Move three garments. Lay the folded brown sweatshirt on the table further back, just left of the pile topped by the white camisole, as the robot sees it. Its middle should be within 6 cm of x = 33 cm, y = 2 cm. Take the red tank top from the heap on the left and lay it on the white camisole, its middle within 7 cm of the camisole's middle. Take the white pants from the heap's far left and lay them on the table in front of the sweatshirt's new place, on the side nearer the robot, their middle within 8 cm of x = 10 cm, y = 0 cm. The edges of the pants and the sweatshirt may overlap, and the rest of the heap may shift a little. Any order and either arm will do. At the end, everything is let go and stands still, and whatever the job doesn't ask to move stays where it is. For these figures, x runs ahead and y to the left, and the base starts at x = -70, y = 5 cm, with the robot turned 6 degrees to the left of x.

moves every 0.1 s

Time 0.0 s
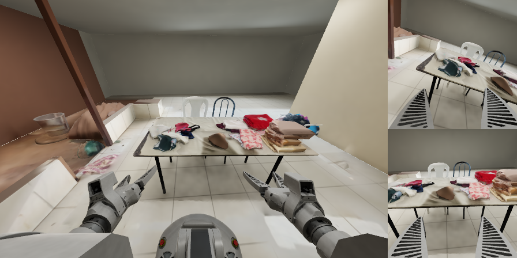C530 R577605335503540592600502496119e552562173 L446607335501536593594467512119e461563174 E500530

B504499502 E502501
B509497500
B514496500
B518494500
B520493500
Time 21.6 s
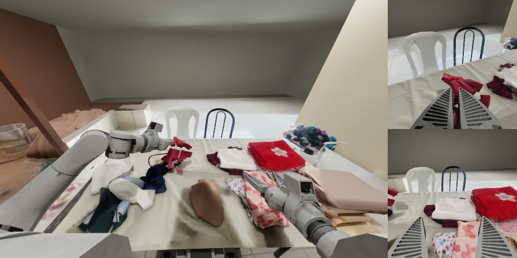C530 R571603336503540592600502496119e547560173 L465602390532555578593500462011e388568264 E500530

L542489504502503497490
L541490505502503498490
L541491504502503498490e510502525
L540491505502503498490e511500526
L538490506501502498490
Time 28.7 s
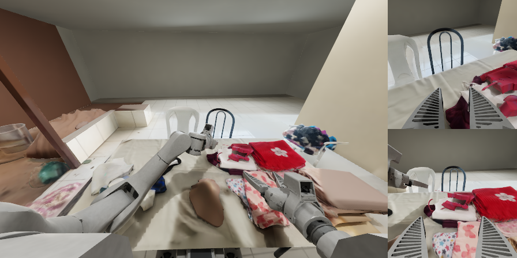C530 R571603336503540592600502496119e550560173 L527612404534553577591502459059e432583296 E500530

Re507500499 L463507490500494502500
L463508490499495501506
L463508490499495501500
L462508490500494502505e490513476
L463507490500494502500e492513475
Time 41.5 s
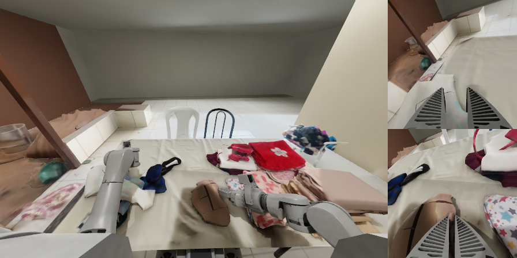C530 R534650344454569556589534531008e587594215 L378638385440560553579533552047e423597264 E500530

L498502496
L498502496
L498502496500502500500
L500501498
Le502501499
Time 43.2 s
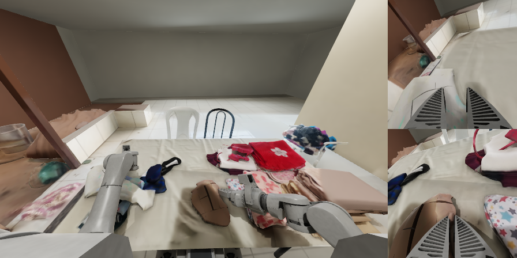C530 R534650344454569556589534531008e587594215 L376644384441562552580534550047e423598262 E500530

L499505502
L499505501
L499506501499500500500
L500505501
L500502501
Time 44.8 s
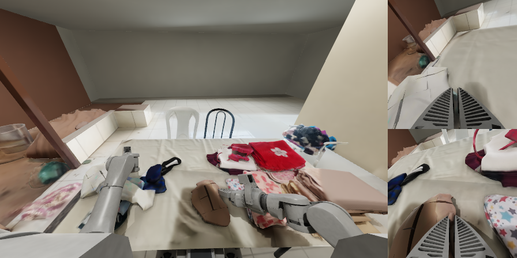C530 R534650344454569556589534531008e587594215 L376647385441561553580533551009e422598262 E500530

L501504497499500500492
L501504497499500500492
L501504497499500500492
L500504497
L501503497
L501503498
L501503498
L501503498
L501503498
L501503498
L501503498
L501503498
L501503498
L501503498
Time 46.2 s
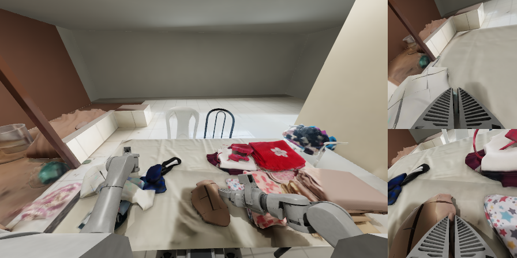C530 R534650344454569556589534531008e587594216 L376647385441561553579533551009e422598261 E500530

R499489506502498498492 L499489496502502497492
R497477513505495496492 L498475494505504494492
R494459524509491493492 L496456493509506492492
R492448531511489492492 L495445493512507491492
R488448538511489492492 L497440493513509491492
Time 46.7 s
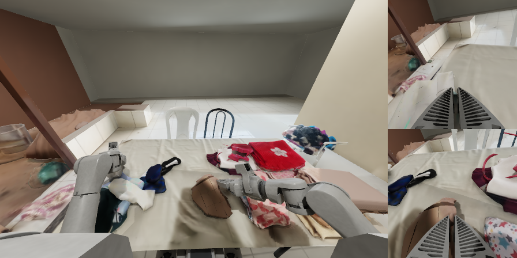C530 R532637351454568557587521544008e592595227 L374630382454560565587515547009e416596252 E500530

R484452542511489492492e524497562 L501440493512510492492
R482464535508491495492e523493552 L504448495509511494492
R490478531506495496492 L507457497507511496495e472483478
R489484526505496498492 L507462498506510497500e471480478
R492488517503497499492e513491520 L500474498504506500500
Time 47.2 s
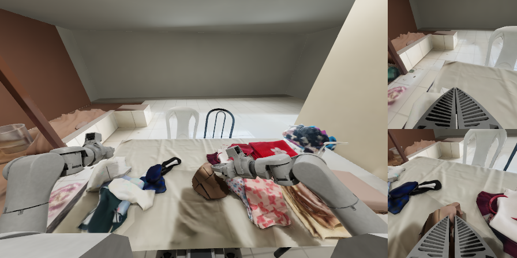C530 R525626364452567557582511556008e598594247 L375610379472555579594501533000e406591241 E500530

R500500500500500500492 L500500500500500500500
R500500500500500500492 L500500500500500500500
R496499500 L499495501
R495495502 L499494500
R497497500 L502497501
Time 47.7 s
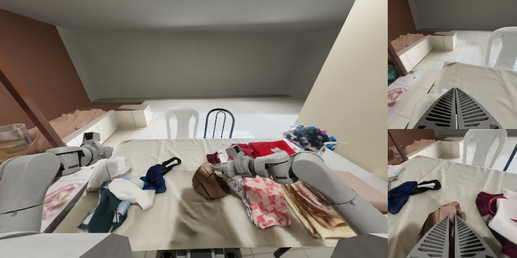C530 R525626365453567557582510556008e601593249 L375608379472554579595501532000e404590240 E500530

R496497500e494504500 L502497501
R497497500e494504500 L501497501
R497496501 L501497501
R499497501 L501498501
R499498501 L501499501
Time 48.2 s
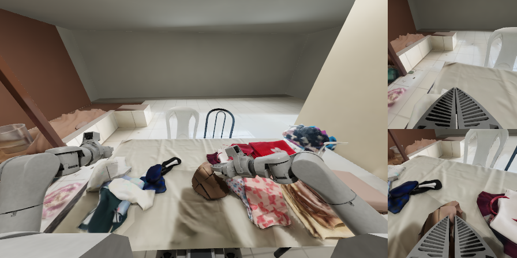C530 R524626364452567557582510556008e600593249 L375608379472554580595501532000e404589240 E500530

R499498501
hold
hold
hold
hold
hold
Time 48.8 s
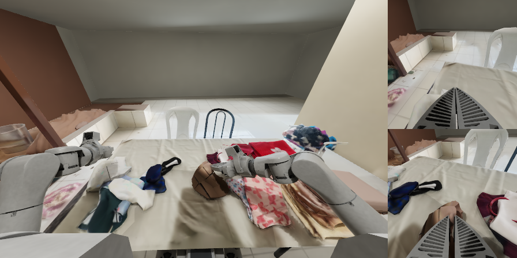C530 R524625365452567557582510557008e600593250 L375608379472554580595501532000e405590240 E500530

R492500510500499499540 L507506500499498502519
R485499520501497499540 L515512499498495503519
R482497529502496498540e504492536 L519516498498493504539
R481496532502496498519e505489539 L520518498498492504526e515510503
R484494536503497498510 L520518498498492505537e513507502
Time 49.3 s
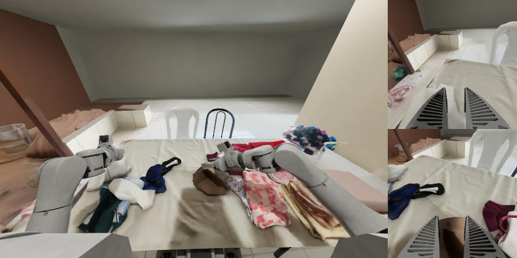C530 R515626374450567555578508562057e599591263 L384614379462554575591508540045e412595243 E500530

R482493536503497498500 L519519497498492505526
R480493534503496498500 L519519496498492505538
R479493534502496499500e495487538 L520519497498492504526
R479493534502497499500e495485537 L517518497498493504531
R482491536503497498500 L514515498498494504520
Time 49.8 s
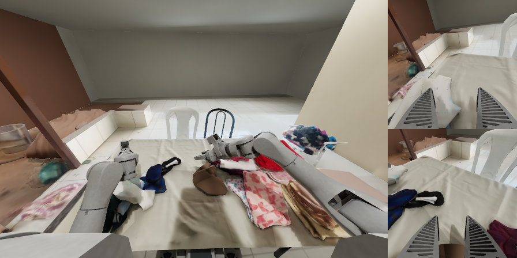C530 R505625389448567553574504567059e595587280 L395624378449553568585517550098e421599246 E500530

R482493536503496498500 L506508499499496502511e525509506
R482496536502496499500 Le522507503
R488501537501497500500 L501502499
R493505537500497501500
R504512534499498501500 L497499499
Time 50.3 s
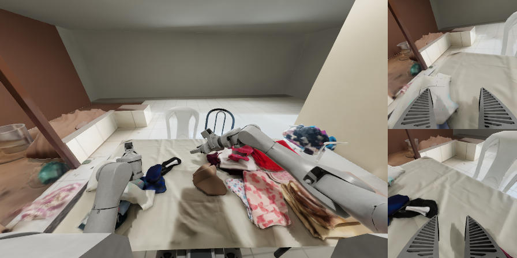C530 R498628404445567550569503572059e590581292 L397625378448553567584517552103e428601247 E500530

R512516532498499501500 L497499499e510503501
R519520526497499502500 L498499499e511503501
R521520521497500503500 L502501500
R516513513
R515512510498501500500
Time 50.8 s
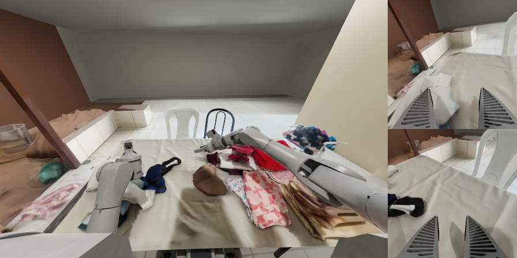C530 R505635414442567547568508573059e589578297 L396625378447553566583518552103e430602247 E500530

R514513509498500501500
R515513510498500501500
R511510507 Le509502501
R508508506499500500483 Le509502501
R507507505499500501483 L502501500
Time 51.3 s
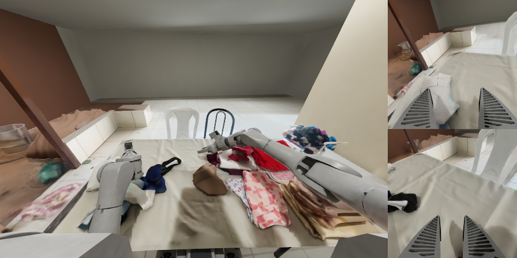C530 R511641417441567544568512573045e588577299 L396625378447553566583518552103e432602247 E500530

R507506505499501501492
R506506504
R504505503
R504505502499500500500
R504505502
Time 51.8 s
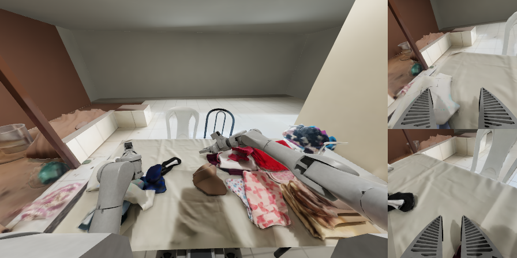C530 R513643418441567544568513572041e587577299 L396625378447553566583518552103e432602247 E500530

R505505503
R503503502
R502502501
hold
hold
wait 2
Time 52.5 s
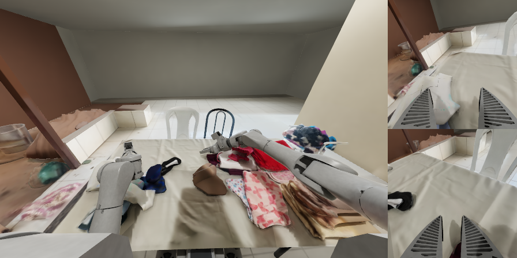C530 R514644419441567544568513572041e586577300 L396625378447553566583518552103e432602247 E500530

hold
hold
R504488496500502501508
R508475492502504502508
R515464483503506503517
R520460475502508504514
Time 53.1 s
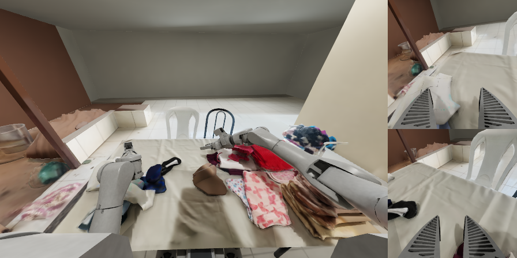C530 R516632418441563550571513569053e593577295 L396625378447553566583518552103e432602247 E500530

R524468466501508503518
R525480460500507502513
R523493459499506501513
R521501462498505500508e518508463
R519507462497504500510e514507464
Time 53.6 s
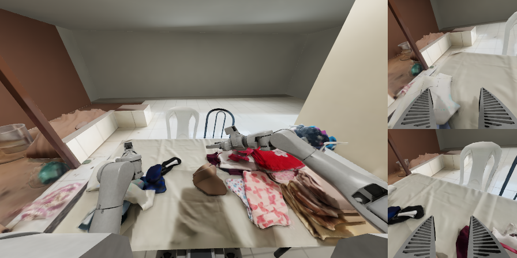C530 R528617402445558560579515559077e608580275 L396625378447553566583518552103e432602247 E500530

R517511461496503500507
R518513461496503500508
R519512463497504499506
R517511463497504500508
R516511462497503500506
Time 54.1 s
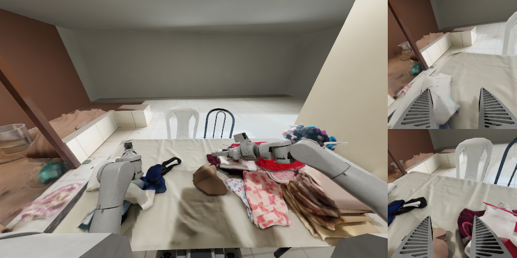C530 R537619387448560562583517553089e615579259 L396625378447553566583518552103e432602247 E500530

R517511462497503500508
R516511463497503500506
R509511474497502500500
R506511477497502500507e500500477
R508504480499502501506e500501476
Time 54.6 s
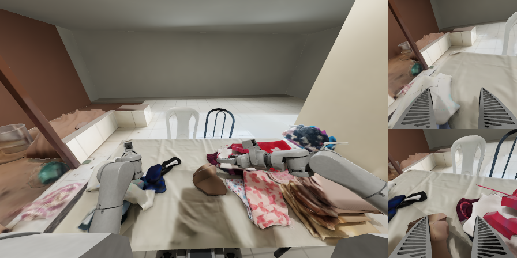C530 R544620375451561563586519548099e619577245 L396625378447553566583518552103e432602247 E500530

R507507477498502501500
R505508481
R504505486498501500505
R504503489499501500505
R503502490
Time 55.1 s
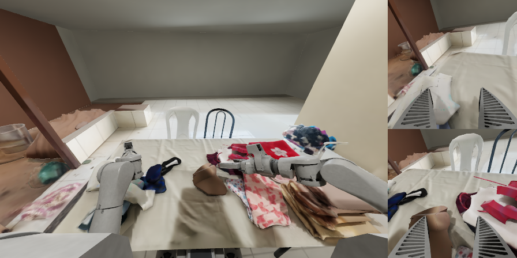C530 R547622368452561563587520546104e619576237 L396625378447553566583518552103e432602247 E500530

R503503490
R502502492
R502501493
R502500494499501500500
R502501494
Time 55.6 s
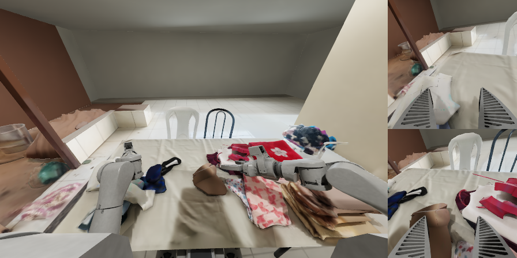C530 R548622366453561563587520545104e619576234 L396625378447553566583518552103e432602247 E500530

R501502494
R500502496
R499501498
R499501498
R500501498
R500501498
hold
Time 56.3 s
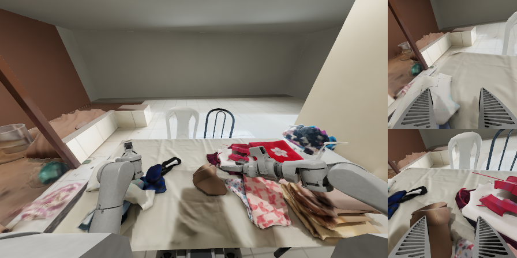C530 R549623365453562563587520545104e619576233 L396625378447553566583518552103e432602247 E500530

hold
hold
R494507504496499502480 L497503502497498501491
R489514509492498504480 L494507504494495502491
R488517518490498504465 L491510508491492503477
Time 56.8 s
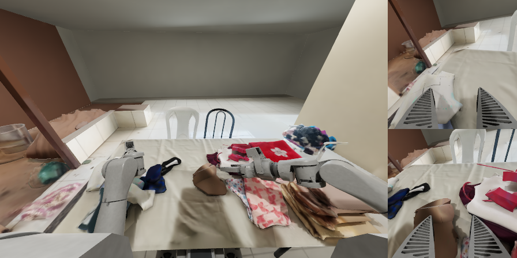C530 R545627365450564558585526545081e619576237 L394626378444555562581522554094e434603252 E500530

R487517523490498504477 L490512510488490504484
R488515528494499502480 L488513513488490504476e527492553
R487513529498500501494 L488514516489491503485e525488550
R486515525500501500493 L489519518493494500485
R489516521 L487518518497497500495
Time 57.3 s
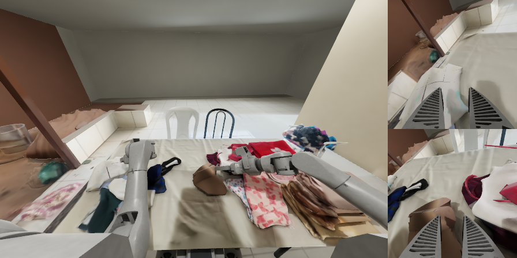C530 R537639373446569548583535543048e614581255 L388635383432561541571537560057e444599274 E500530

R493509513 L488509511
R496507510 L489509508
R496511508 L489512507e501499503
R497509506 L491510505e504499503
R497507506 L498510505
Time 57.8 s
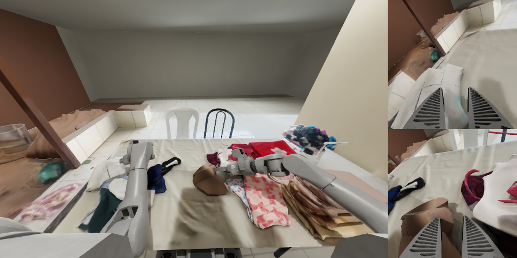C530 R534645376446569549583535543046e610585257 L383641387431561540570538561053e442598276 E500530

R498509506 L497509504
R498509506 L495509503
R499505505 L496505502
R500502503 L497504502
R500501502 L497504502
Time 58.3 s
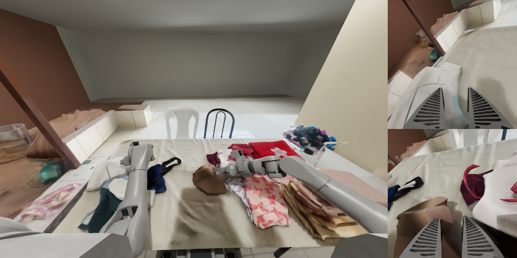C530 R533647377446569549583535543046e609586258 L382644387432561540570538561053e442597276 E500530

R500501502 L497505502
R500501502 L497505502
L497505502
L498505502
L499503501
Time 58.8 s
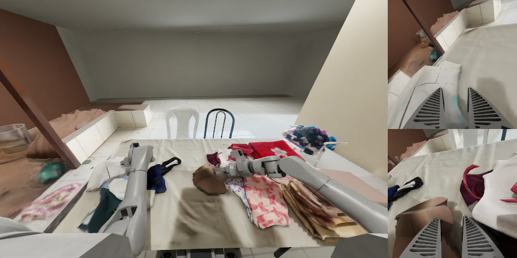C530 R533648378446569549584535543046e609586258 L381647388431561540569538561053e441597276 E500530

hold
hold
hold
hold
hold
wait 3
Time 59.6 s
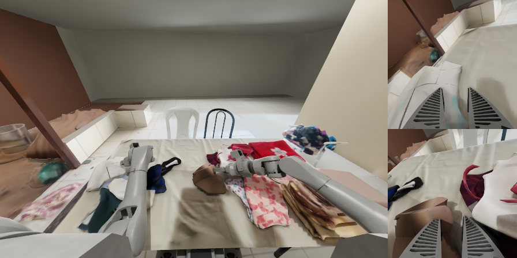C530 R533648378446569549584534543046e609586258 L380646388431560540569538561053e441597276 E500530

R500502501 L500504500500500500480
R499503502 L499506499500500500480
R499503502 L499507499500500500491
R499503501 L499505499
R499504501500500500494 L500503499499500500485
